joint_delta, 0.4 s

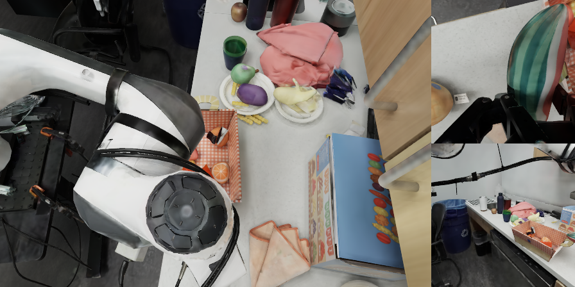R joints -26 35 -2 -74 9 107 -7, 654 -302 166, 5 14 -99, 38 91 15, 45. Camera 654 -410 749, 6 45 -89, 100 -8 2

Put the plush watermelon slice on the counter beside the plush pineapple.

R458617508656508446393460
